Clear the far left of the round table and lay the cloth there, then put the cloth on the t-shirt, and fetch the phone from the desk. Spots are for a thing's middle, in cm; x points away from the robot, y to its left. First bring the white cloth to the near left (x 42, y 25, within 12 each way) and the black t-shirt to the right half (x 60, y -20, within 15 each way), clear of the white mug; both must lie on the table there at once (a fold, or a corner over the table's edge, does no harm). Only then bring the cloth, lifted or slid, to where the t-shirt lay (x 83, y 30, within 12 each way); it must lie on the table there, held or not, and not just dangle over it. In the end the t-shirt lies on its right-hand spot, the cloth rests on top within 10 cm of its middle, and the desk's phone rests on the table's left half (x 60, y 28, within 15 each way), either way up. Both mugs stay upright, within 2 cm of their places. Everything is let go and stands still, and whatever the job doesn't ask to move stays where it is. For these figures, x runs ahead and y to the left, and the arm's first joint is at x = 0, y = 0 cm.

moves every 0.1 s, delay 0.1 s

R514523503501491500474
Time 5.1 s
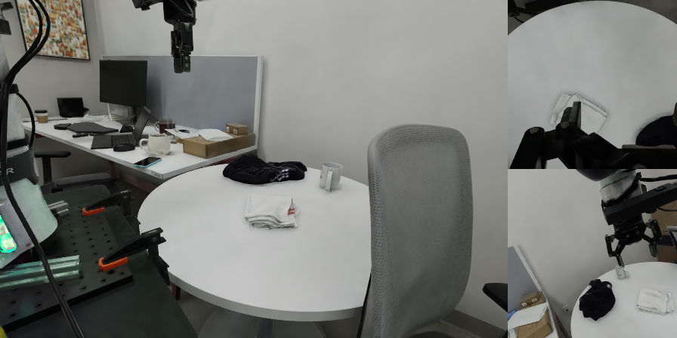C519 R453500425500600497455503589084e387401333

R529547505502482500474
R541568506503475500476
R549580506502472501487
R551583508501470501500
R552583509502469500500
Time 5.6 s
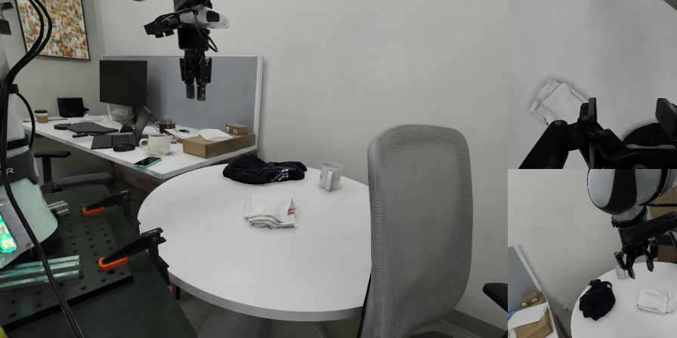C519 R463517427501600501435500576057e397400341

R553582511502469499500
R554580511502469498500
R555579513502469498500
R556579514502469498500
R557581515502469497500
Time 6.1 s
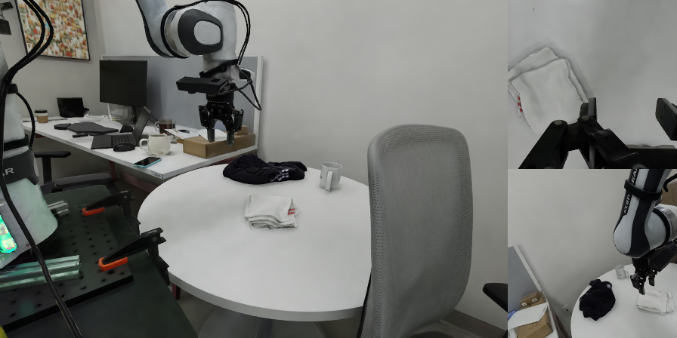C519 R480547429502600505411499546057e422406359

R557583515502469497500
R550583515502476497500
R544583515502482498500
R532573514501489499500
R524564513501494499500
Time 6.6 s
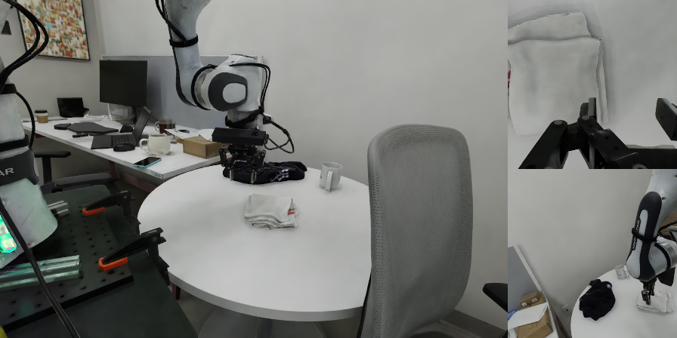C519 R495576431502600507402501517057e446422374

R518549512501497499500
R514537510501498498500
R511527508501498498500
R510522507500498498500
R508514505
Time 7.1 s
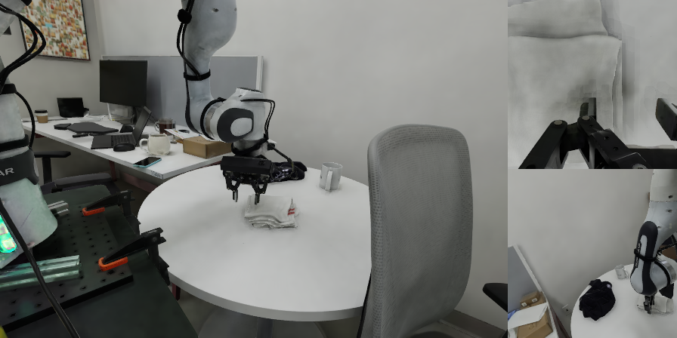C519 R499593434501600508401500515057e456436380

R508508505
R507505504
R507505503
R506505502
R506505502
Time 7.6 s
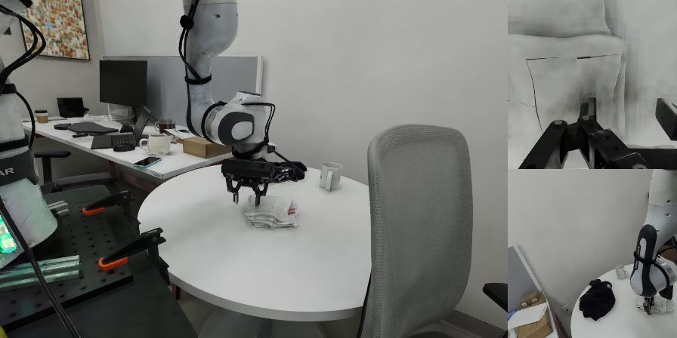C519 R499595434502600508401500515057e456438381

R506505502
R505504502
R503504501
R502503500
R502503500
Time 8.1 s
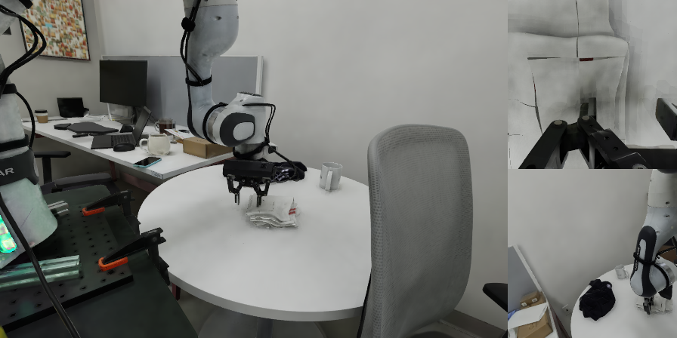C519 R500595435502600508401501513057e456439382

R502502500
R502502500500500500460
R502502500500500500460
R501503500500500500460
R496504501500500501460
R492505501500499501466
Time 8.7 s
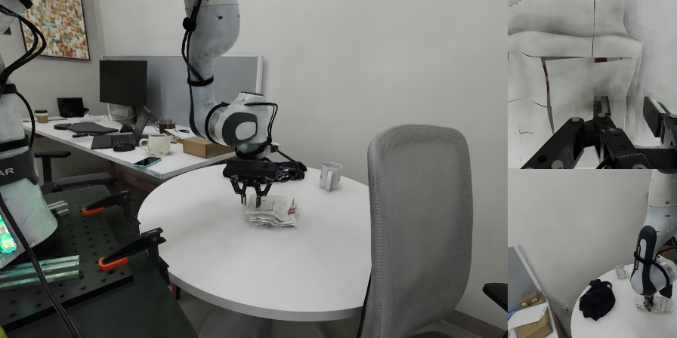C519 R503594435504600508401503514030e457439382

R490505501500499501475
R490505500500500502485
R491504500500500502491
R491504500500500502491
R491504500500500502491
R491504500
R491504500
R491504500
R491504500
R491504500
R491504500
R491504500
R491504500
R491504500
R491504500
R491504500
R491504500
R483496501500503502491
R474488501500506502491
R455486502500511502491
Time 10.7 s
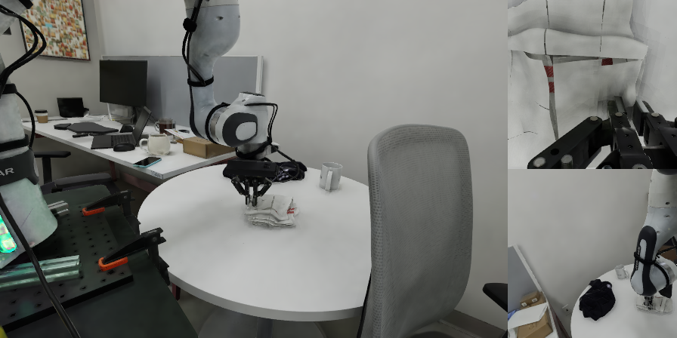C519 R503595435504600508401503513009e457439382

R437484502499515502491
R422484500499519502491
R415484497498521502491
R414484496498523502491
R416484496499524501491
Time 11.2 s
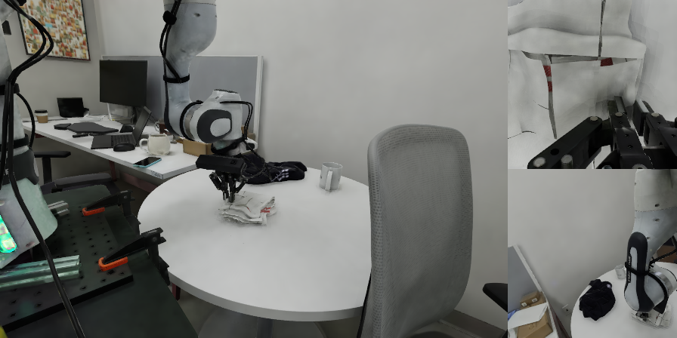C519 R481594440504600508405501531009e445435389

R420485501499524501491
R424485506499524500491
R428486515500524500491
R431487522500524500491
R437489528501523500491
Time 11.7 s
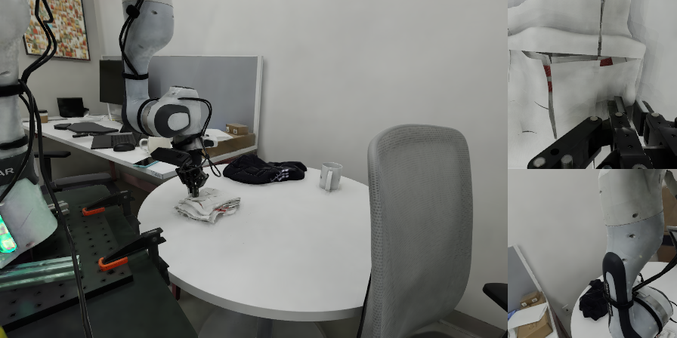C519 R452594446505600505416501555009e425432399

R443490532501523500491
R454492530501521501491
R463495527500518501491
R474498519499515502491
R481499514498513502491
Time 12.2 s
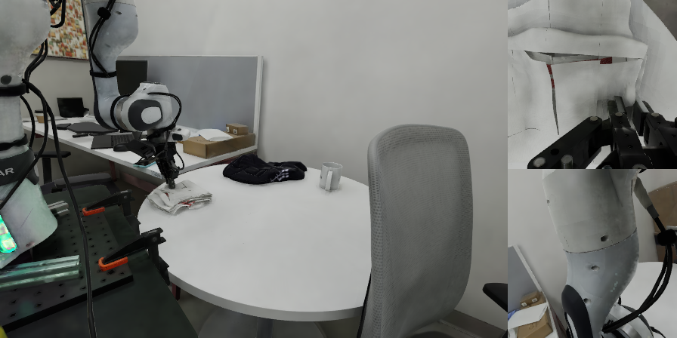C519 R430593458508599507430500571009e406433404

R486499510498511502491
R488498508498510502491
R492497504498508502491
R495497500498506502491
R497496497498505502491
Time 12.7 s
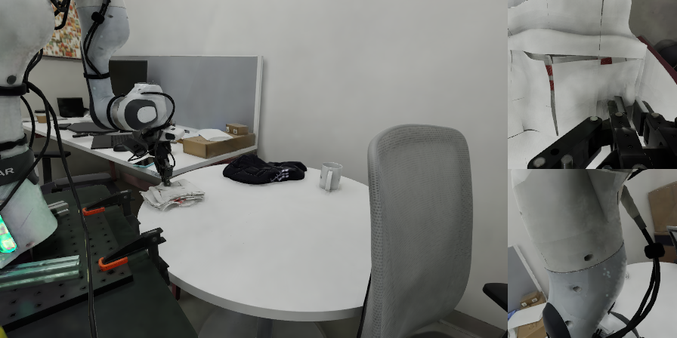C519 R425593464509599507436500577009e400435406

R498496496498505502491
R498496495498504502491
R498496495498504502491
R498496495498503502491
R498496496499502502491
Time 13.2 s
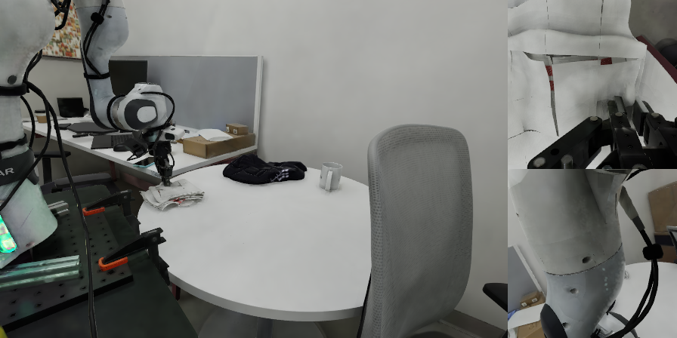C519 R425593464508599506438501578009e399435406

R497496496
R498495497
R498496497
R498496498
R499497498
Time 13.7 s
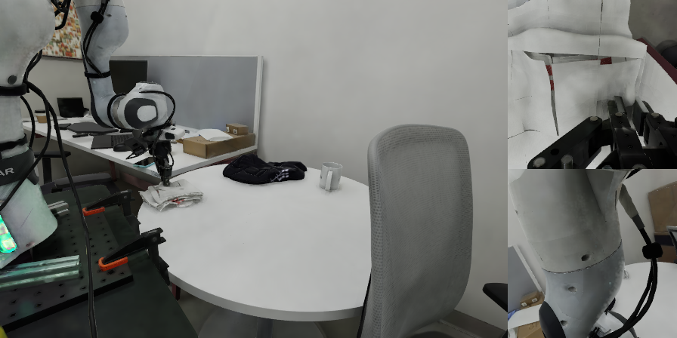C519 R425593463507600505439501579009e399434406

R499498498
hold
hold
hold
R501500502
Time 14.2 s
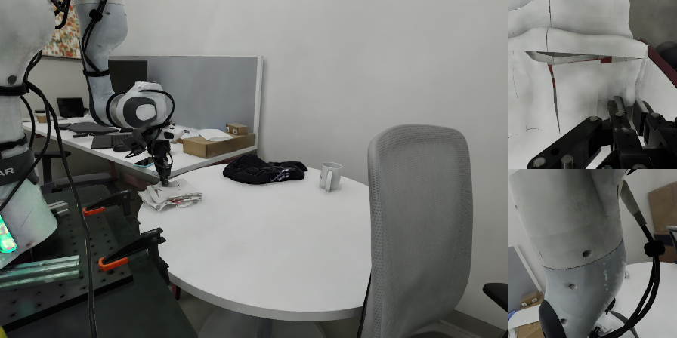C519 R424592462507600505439501579009e399433405

R502500502
R502500502
R501500502
hold
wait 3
R501495501501502500540
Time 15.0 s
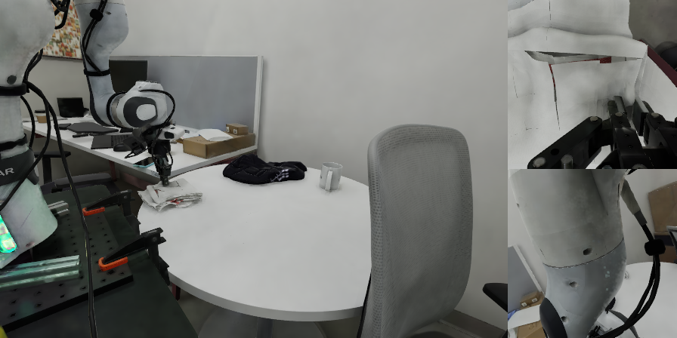C519 R424592462507600505439500580009e400433405

R501490501501505500540
R501483501502510500540
R502476499503515500536
R507468500504521501526
R511462502504525501517
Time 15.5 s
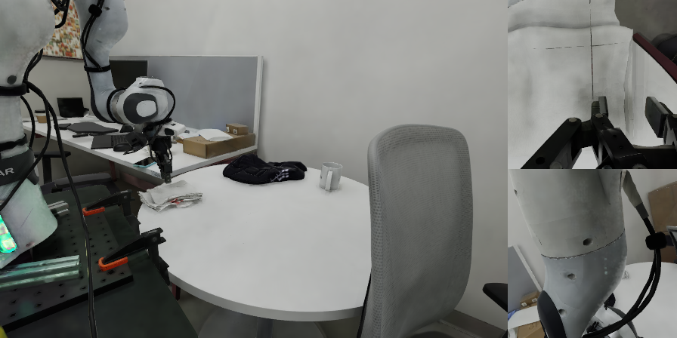C519 R426588464507599508446497584043e400431403

R524466510505531502508
R535472516505535504500
R544484522505538505500
R550494528506539505500
R553501533506540505500
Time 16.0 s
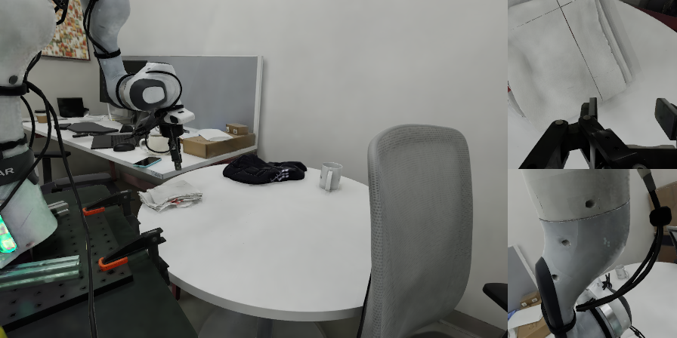C519 R438576470509599514482488598056e401426399

R555508536506540505500
R556512538506540506500
R555515540507539506500
R556516541507539506500
R556517542507539506500
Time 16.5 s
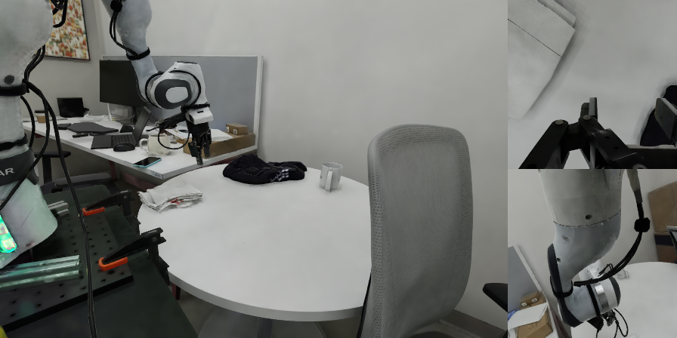C519 R459574481511597520531478592056e407432403

R552527542506532506500
R549536543504525505500
R537547537502516503500
R526553531501510502500
R513552525500505501500
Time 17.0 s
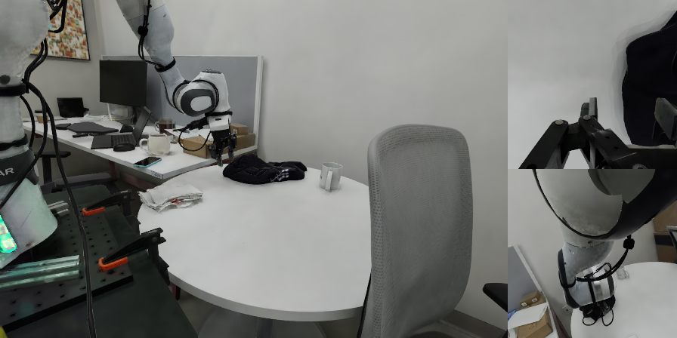C519 R478580492513596523560474575056e413444411

R505547521500503501500
R501539519
R500533517
R500524514
R500517511
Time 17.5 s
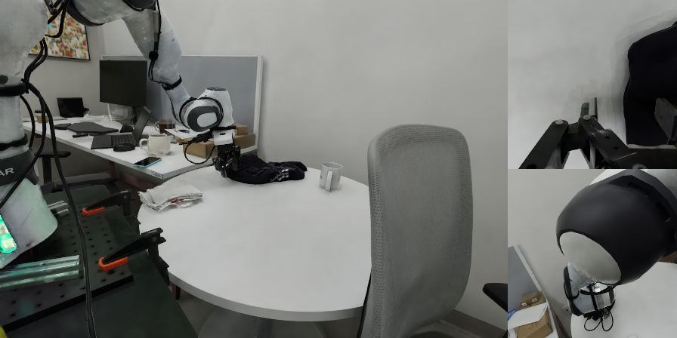C519 R481592496513597522562474574056e416456415

R499512509
R498510508
R498511507
R497511506
R497511505
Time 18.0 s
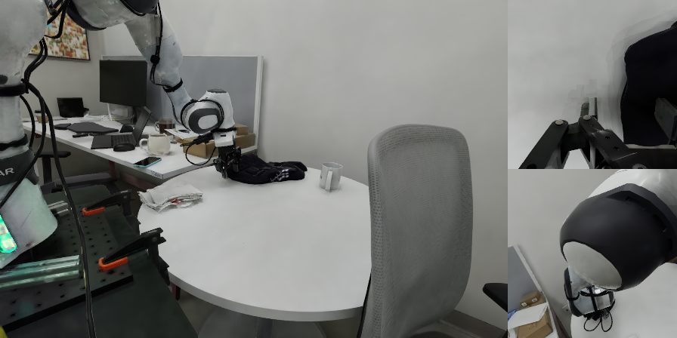C519 R481593497514596523562474574056e417458416

R497509504
R498509503
R498508503
R498508503
R498508503
R497508503
R497508502
R497508502499500501460
R497508502499500501460
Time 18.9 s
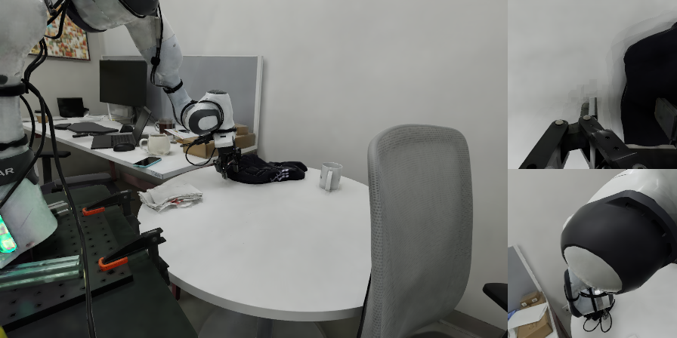C519 R481594498514596523563473573055e417459416

R497508502499500501460
R495509499498500501460
R493511496498500501467
R493511494498500502477
R494510495498500501487
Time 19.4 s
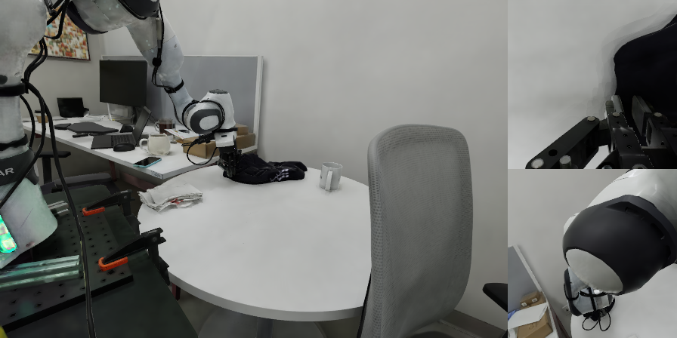C519 R482594500513596524563473573011e417460416

R495507496498500501491
R496506496498500501491
R496505496498499500491
R496505496
R496505496
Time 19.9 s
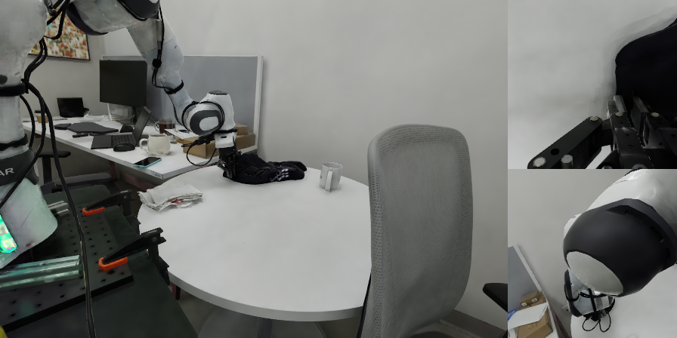C519 R482595500513596524564473572009e417461416

R496505496
R496505496
R496505496
R496505496
R496505496
R496505496
R496505496
R496505496
R496505496
R496505496
R496505496
R496505496
R496505496
R495491495499498501491
R493477494499497502491
R492456492500496504491
R490436490500494505491
R489419488501493506491
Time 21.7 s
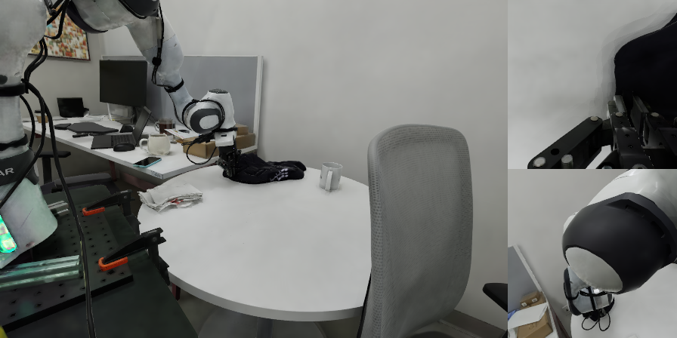C519 R481592500512596524564474572009e417458415

R488409485501492507491
R486407481501492507491
R485409478500492507491
R484412475500492507491
R484414475500492507491
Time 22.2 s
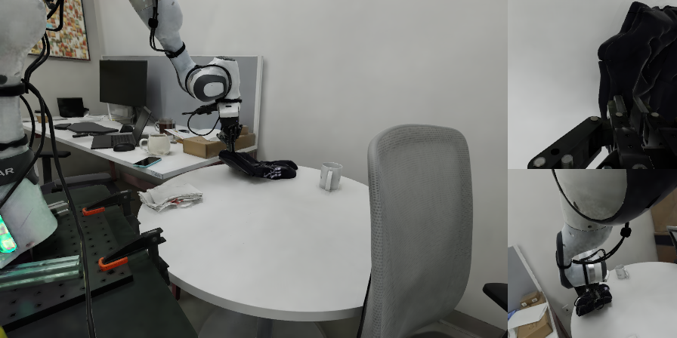C519 R480564501504596528561476575009e417439407

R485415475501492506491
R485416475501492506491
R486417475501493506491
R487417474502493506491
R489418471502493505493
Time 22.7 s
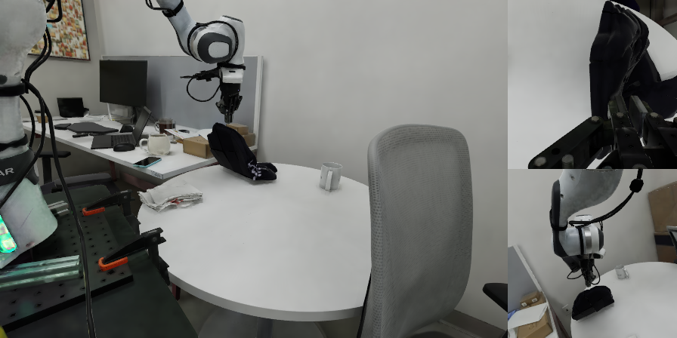C519 R477539499495595530558478579008e416424395

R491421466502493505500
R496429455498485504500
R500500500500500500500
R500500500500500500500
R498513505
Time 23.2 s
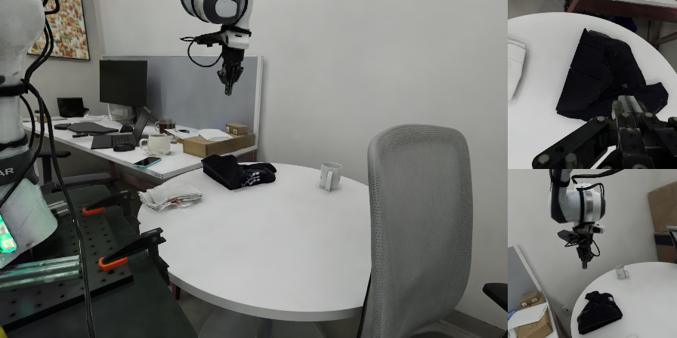C519 R477512493487594531552479583000e417413382

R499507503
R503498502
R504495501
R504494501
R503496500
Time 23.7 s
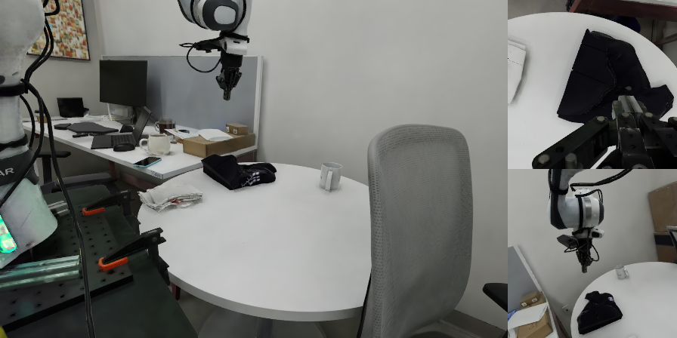C519 R475517495487595530552481583000e417415384

R501497499
R500498498
R499498498
R498498497
R498499497
R498499497
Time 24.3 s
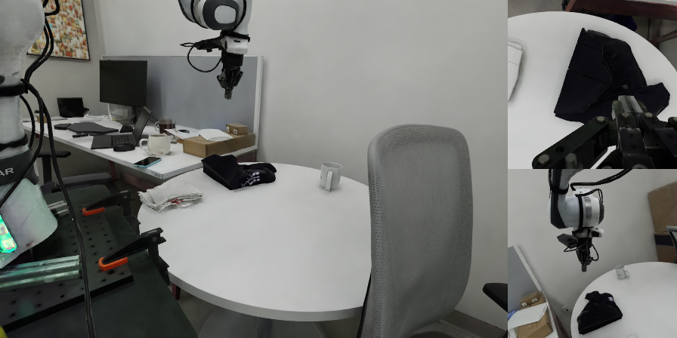C519 R476516495488594531553479582000e417415384

R499500497
R499501496
R499501497
R499501498
hold
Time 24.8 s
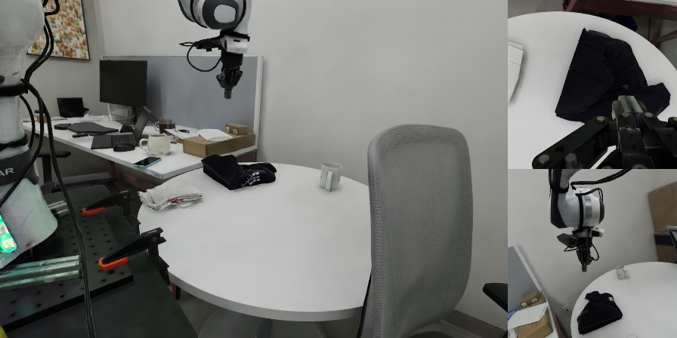C519 R476516495488594531553480582000e417415383

hold
hold
hold
R510519496501490496540
R519538491502479491540
R527555487503470488540
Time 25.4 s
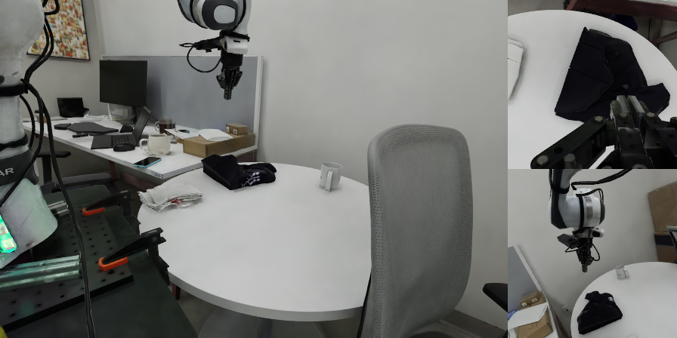C519 R476516494488594531551479583003e417414383

R532566487503466486540
R533570489503464486534
R532571492504464486525
R532569493504463487516
R532569494504463487506
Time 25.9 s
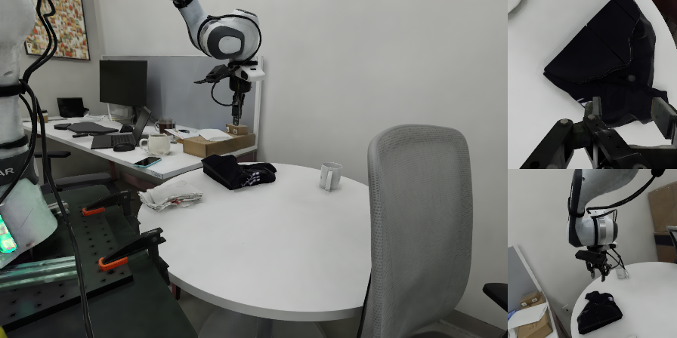C519 R487539487493595530505471595053e425421388

R533568493503463487500
R534568495503464486500
R535569497503464487500
R535570498503463487500
R532574503503472490500
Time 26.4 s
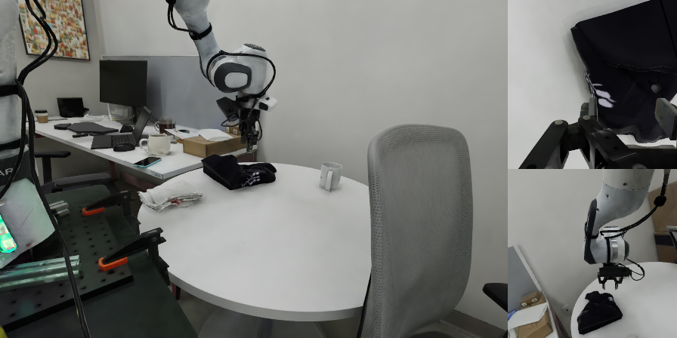C519 R497562480496596529457472586056e436431393

R529577507502480492500
R522572513501488495500
R516565517501493497500
R512553519501496498500
R510544518501497498500
